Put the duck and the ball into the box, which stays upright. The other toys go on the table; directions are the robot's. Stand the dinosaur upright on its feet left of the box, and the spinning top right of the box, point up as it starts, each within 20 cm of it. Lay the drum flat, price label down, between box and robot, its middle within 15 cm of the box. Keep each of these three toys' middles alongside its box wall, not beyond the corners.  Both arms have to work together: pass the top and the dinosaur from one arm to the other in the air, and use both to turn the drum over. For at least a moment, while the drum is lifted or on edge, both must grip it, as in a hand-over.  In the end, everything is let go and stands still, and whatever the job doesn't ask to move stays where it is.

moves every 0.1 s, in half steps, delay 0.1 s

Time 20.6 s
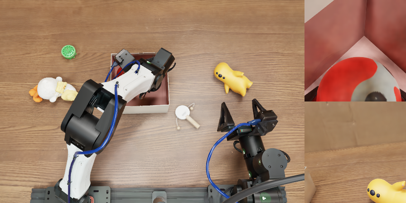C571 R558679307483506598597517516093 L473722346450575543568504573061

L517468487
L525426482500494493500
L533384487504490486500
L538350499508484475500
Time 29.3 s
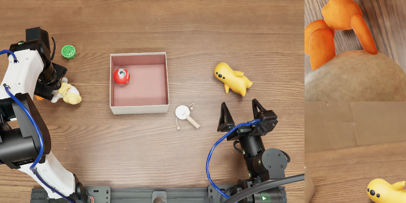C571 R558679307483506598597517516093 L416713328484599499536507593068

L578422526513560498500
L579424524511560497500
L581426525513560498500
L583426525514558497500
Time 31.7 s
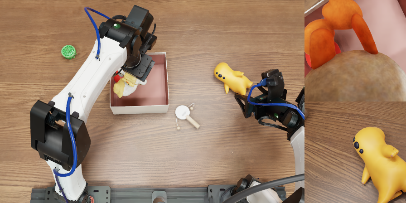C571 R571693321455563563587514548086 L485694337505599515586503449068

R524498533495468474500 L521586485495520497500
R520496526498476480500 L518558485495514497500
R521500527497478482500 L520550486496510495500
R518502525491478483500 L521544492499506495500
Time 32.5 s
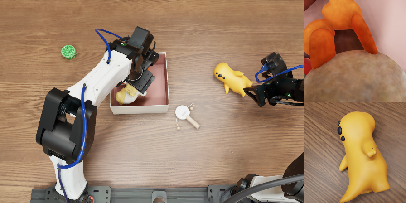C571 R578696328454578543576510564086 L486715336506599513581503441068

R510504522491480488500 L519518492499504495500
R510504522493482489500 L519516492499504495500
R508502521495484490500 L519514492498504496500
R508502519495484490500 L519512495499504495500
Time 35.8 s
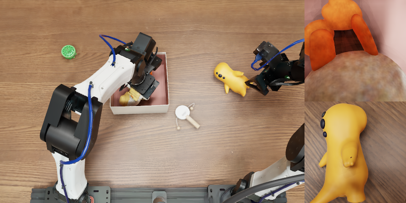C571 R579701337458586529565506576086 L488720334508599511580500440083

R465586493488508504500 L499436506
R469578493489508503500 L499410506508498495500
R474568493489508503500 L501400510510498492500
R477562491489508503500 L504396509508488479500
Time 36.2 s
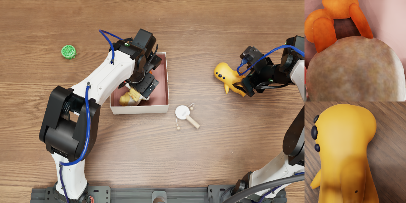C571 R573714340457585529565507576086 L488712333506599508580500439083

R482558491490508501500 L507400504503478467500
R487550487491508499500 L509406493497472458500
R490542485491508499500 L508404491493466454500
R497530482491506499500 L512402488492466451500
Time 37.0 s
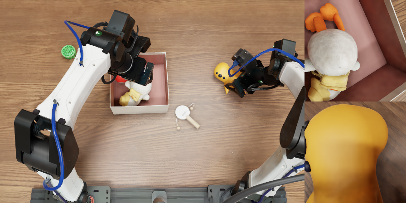C571 R570720341456585528566509575086 L489690331537593508586469460083

R501520482492504498494 L513410471484466449500
R501516487494504499488 L512414468483466450500
R501510491497502498488 L510424468483470455500
R500506496498502499488 L508442475485476463500
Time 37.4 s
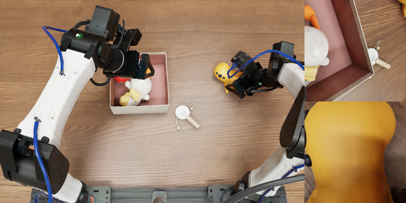C571 R570722340457586527567510574073 L491677328555583511582449476083

R499502497500500500488 L507452476487478467500
R500500500500500500488 L505458480487482471500
R500500500500500500488 L503460479488484474500
R500500500500500500488 L501464482491486476500
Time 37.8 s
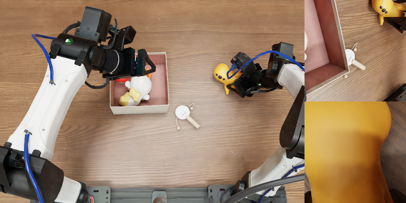C571 R570722339458587526567511573055 L493670326565575513576436487083

R500500500500500500488 L500468484494486480500
R500498500500500500488 L498474485493490484500
R500498500500500500494 L498476485493490484500
R500498500500500500494 L497476486493490484500
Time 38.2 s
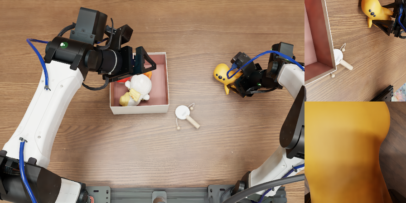C571 R570722339458587526567511573054 L493667325569571514572432492083

R500500500500500500494 L498474485494490482500
R500498500500500500504 L497476486497492486500
L496484488497494489500
L496488491498496492500
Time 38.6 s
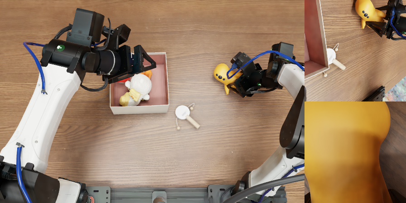C571 R570722339458587526567511573054 L494665324572568516569428495083

L496492491498496492500
L496492491500496493500
L495492490499496495500
L495492492
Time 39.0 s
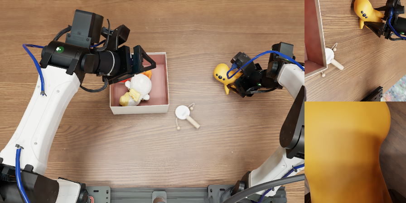C571 R570722339458587526567511573054 L494665324572567516568427496083

L498494496
hold
hold
hold
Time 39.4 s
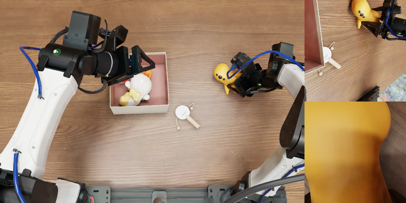C571 R570722339458587526567511573054 L493663323573566516567426498083

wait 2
R499482502
R499464502502500501500
R482440499511500504500
R467418504524500507500
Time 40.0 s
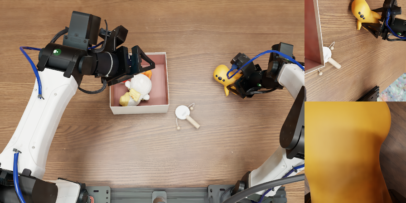C571 R569722337457587524567513573054 L493664323573566516567426498083

R457410502529500510500
R442418495528500515500
R431432487526500518500
R424438480524502519500
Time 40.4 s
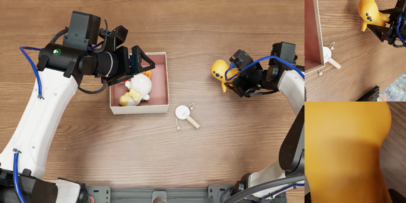C571 R563711337455582535567505574054 L493664323573566516567426498083

R419438479523502521500
R419438479523502521500
R420442478523502521500
R421446476523504521500
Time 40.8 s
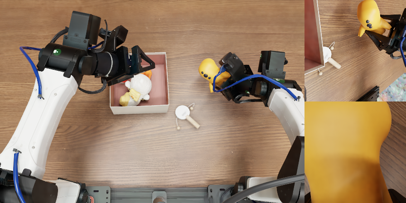C571 R549702333449572546566499575054 L493664323573566516567426498083

R422448474520504521500
R423452472518504520500
R427454474516506519500
R429456474517508518500
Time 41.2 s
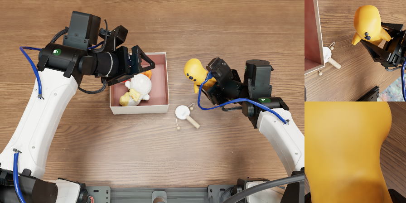C571 R536695329442562553565495576054 L493664323573566516567426498083

R433458476517510518500
R441462481517510515500
R453468486513512513500
R466472491510512511500
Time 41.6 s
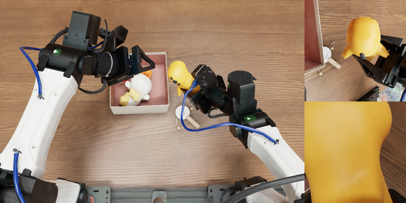C571 R523689324437551559565492576054 L493664323573566516567426498083

R475474494509512508500
R482476499510510506500
R487478502510508506500
R492480502509508505500
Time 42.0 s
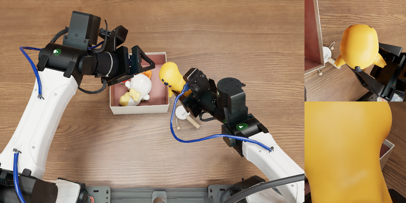C571 R517687322437546562566491574054 L493664323573566516567426498083

R493480500509508505500
R491478499510506506500
R490478501511506504500
R490480501510506503500
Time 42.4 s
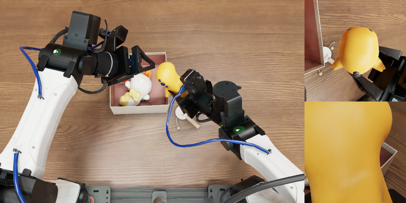C571 R514686322436544564567491573054 L493664323573566516567426498083

R493480500510506503500
R501482503507506504500
R504484505507506504500
R504484505507504504500
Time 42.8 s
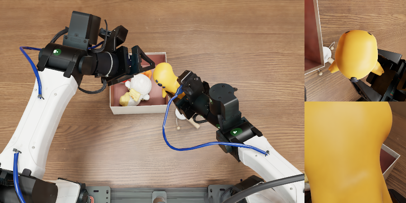C571 R513685321437542565568490573054 L493664323573566516567426498083

R504484505506504501500
R505486503506504501500
R502488504505502503500
R501492503
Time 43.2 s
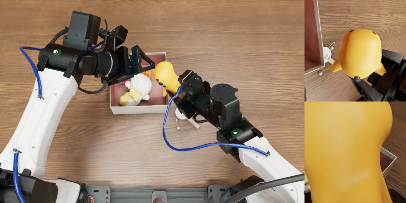C571 R513683322437540567569489572054 L493664323573566516567426498083

hold
hold
hold
L516508496507502500500
L536516491513502498500
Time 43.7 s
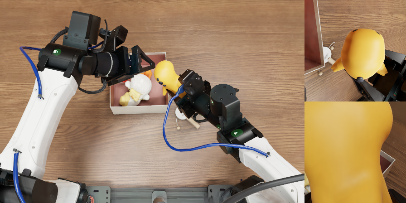C571 R513683322437540567569489572054 L493663323573566517567426497083

L550534490510502499500
L559546491502500501500
L553550497496498502500
L540546499493496503500
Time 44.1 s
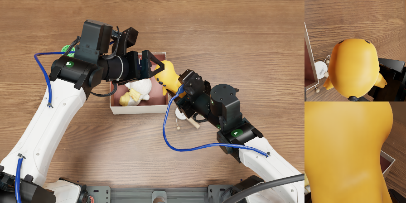C571 R513683322437539567569489572054 L500666324575562524565426486083

L534544502491496504500
L529544501489496503500
L527544502486498503500
L524544498486498503500
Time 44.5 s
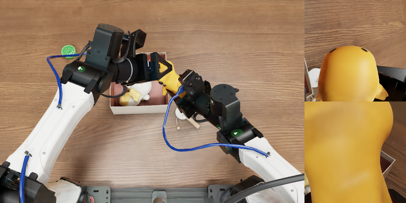C571 R513683322437539567569489572053 L505669325575561526566426485083

L525540501488500504500
L520534498489500503500
L519536500489500503500
L521534501490500501500
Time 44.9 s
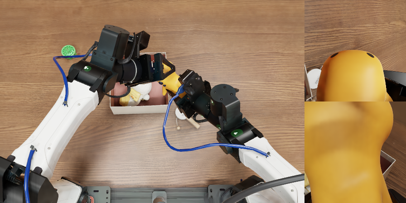C571 R513683322437539567569489572053 L507671326575562525566426486083

L523538497489500503500
L519538495488500504500
L515532495488500504500
L512528496489500503500
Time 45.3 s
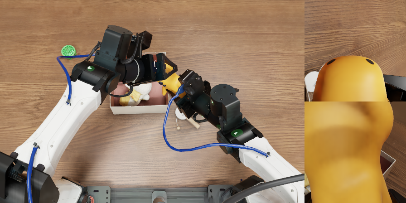C571 R513683322437539567569489572053 L508672326575561525566426486083

L510528495489500503500
L510528495489500503494
L512528496489500503494
L509524496492500502488
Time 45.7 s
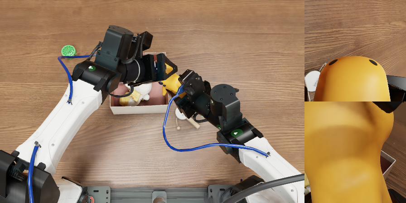C571 R513683322437539567569489572053 L509674326575562524566426487080

L505514496495500501488
L501506498497500501488
L503502499500500500488
L503500499500500500488
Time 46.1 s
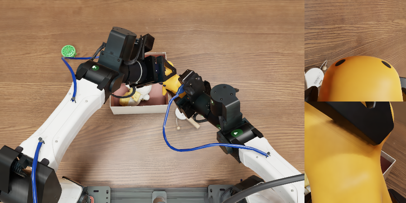C571 R513683322437539567569489572053 L510676326574563522567426490059

L500500500500500500488
L500500500500500500488
L500500500500500500488
L500500500500500500488
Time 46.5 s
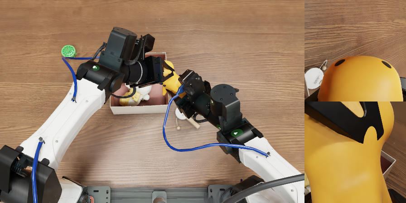C571 R513683322437539567569489572053 L510676326574563522567426490048

L500500500500500500488
L500500500500500500494
R500500500501500498523 L500500500500500500494
R501500498501500498523 L500500500500500500494
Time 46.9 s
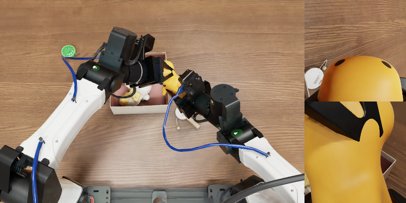C571 R513683322437539567569489572058 L510676326574563522567426490048

R502500501500502500512 L500500500500500500504
hold
R514492488
R526486476
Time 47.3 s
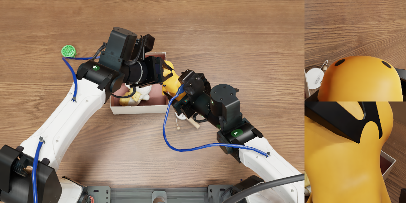C571 R513683321437539567569489572075 L510676326574564523567426490048

R541480455496500495500
R551478447491500492500
R541478455494498494500
R534492462489498487500 L496478500502500504500
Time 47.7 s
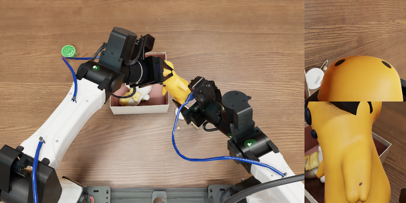C571 R520681314439545566570491571075 L510676326574564523567426490048

R534516462478500478500 L493460500505500508500
R529518471479500476500 L473434510512502512500
R524502487489502479500 L458410524522504513500
R525504494489502479500 L443406529527504517500
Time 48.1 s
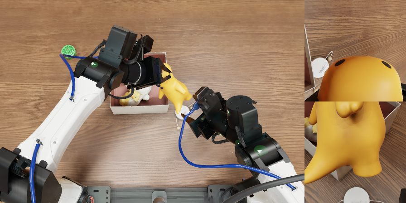C571 R526688305445562556569496572075 L507674323570569519571430493048

R518496501495502485500 L455428529526502511500
R516498505495502485494 L445442530526502511500
R516508500490502482494 L429452525523504516500
R519518495486504480488 L412446529525504517500
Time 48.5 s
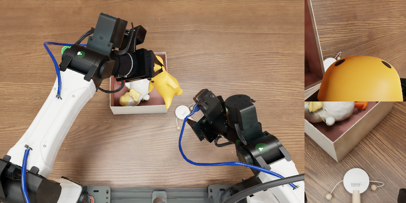C571 R529692303451571551570496571071 L500667325564573521576436489048

R515508502491502483488 L433448530527504514500
R515508502491502483488 L432458527526506515500
R516512500488502481488 L424466522522506518500
R518520497485502479488 L409466527524506519500
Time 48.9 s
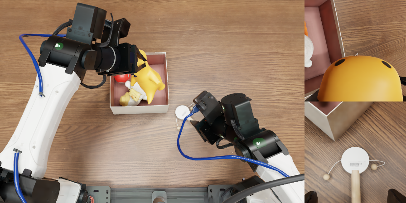C571 R533698300461581543572498570051 L487662327558578525582444485048

R512510500490500485488 L428470527523506516500
R510510499490500485492 L429480525522508518500
R511512497489498484500 L423488524519508519500
R513520494484500481500 L407490526520506521500
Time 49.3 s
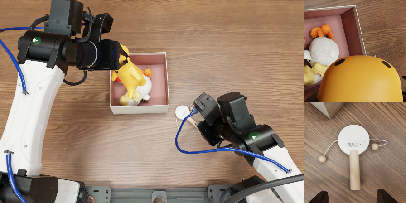C571 R536703298468587536573498569039 L477661330553580529585451481048

R510510499490498485500 L428488522519506519500
R505502503496498488500 L433502518519508519500
R504498505497498489500 L431516517518508520500
R503502502495498490500 L418532516518506525500
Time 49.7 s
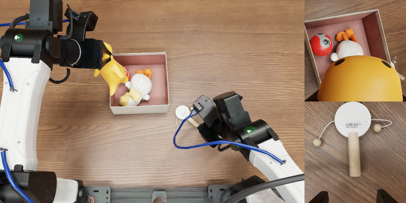C571 R538707296474592529573499568039 L465662333546582533588459477048

R501498505496498491500 L437530508514504520500
R498490508 L446538505514506520500
R497486510 L450546505515506521500
R497484510 L446556500516504524500
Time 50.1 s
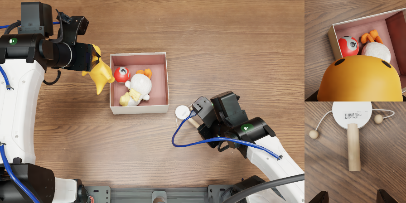C571 R539709295478594526573498568039 L457671335540584536591468474048

R495486509 L455536496514502520500
R495486509 L463536496514502520500
R496488507 L467542501517502522500
R498494503 L466558498516502524500
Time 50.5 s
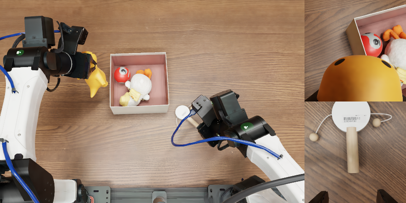C571 R538707296478594527573497568039 L451683336532585541593479471048

L469544493511502521500
L475542494509502520500
L478536501514502520500
L480536498512502519500
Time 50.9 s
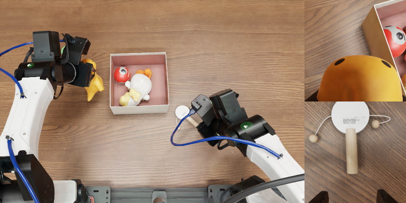C571 R538707297479594527573497569039 L448695336525586544595489470048

L484522495510500515500
L489512498511502513500
L492508502512502512500
L495508501510502511500
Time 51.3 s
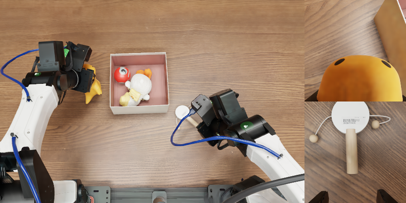C571 R538707297479594527572497569039 L447701336520586546595494470048

L496502500507502509500
L496498500506502506500
L496498502506502506500
L496502502506502506500
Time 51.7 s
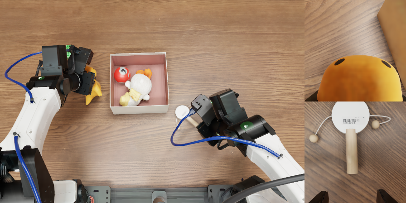C571 R538707297479594527572497569039 L446704335518586547595496470048

L496502502506502506500
L495504501504502505500
L496506500
L496504500
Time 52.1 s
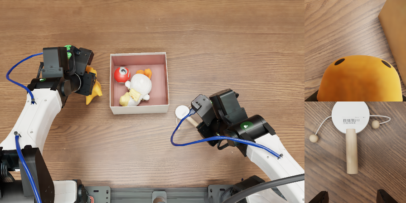C571 R538707297479594527572497569039 L446705336518586548595497470048

L494504499
L494504499
L494504499
L494504499
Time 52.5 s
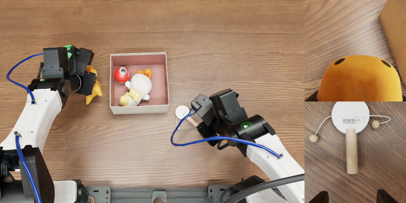C571 R538707297479594527572497569039 L447705336518585549595497470048

L494502499
L495502497
L497502498
L495502497
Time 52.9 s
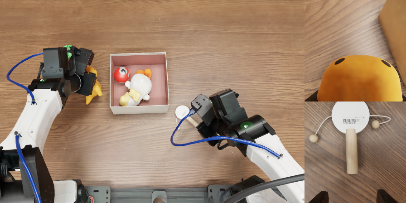C571 R538707297479594527572497569039 L447705336518585549595497469048

L495502497
L495502497
L495502497
L495502497
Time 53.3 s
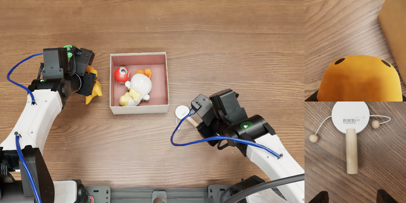C571 R538707297479594527572497569039 L447705336519585549595498468048

R499518502 L497502498499498502528
R496538502499498502500 L497502498499498502528
R495566504 L499502497498498499515
R498594492492494498500 L504492505
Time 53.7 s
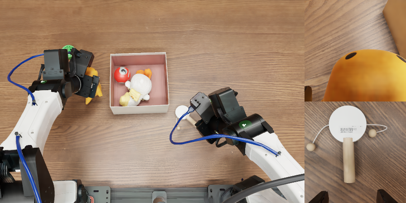C571 R537708300477593530572495569038 L445706335515586548595501469074

R501586482488494497500 L506490506
R500572481489496498500 L508490507
R497562486493496500500 L508490507
R498554485493498500500 L504472500
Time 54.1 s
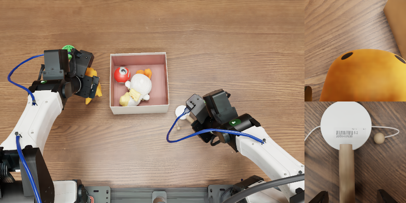C571 R536719302477593529571496570038 L445706335515586548595501469074

R502548478491498499500 L501454494
R503532479493498500500 L500426493513508498500
R504526477494500499500 L496402495524512498500
R504522477 L505408496535522500500
